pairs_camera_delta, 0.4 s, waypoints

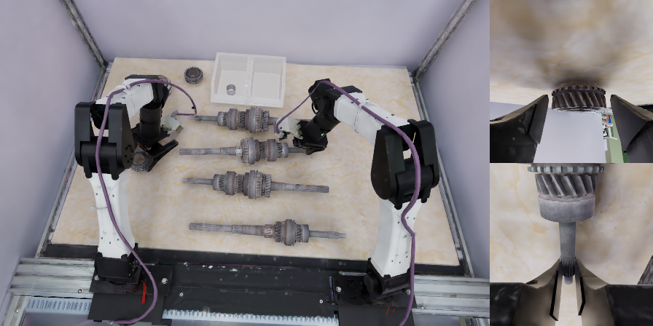R 192 -42 938, -37 44 82, -7 -89 45, 17. L -320 -14 929, -22 68 70, 78 56 -30, 86. Camera 840, 0 -46 -89

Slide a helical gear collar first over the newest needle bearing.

R: rotation rx=+0.0 ry=+0.0 rz=-0.1 grip=-17 | L: position x=+0 y=+0 z=+0 rotation rx=-0.1 ry=-0.1 rz=+0.0 grip=-36
